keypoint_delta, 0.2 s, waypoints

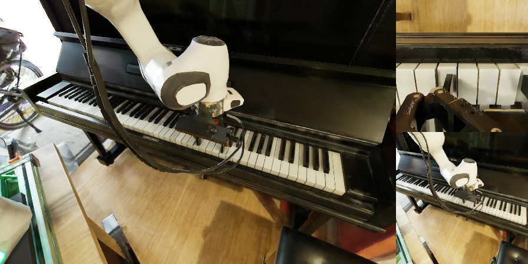R 17 479 405, 0 100 0, -91 0 42, 84. Camera 476, -4 71 71, 100 5 0

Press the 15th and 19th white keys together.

R500503502495500501503500498
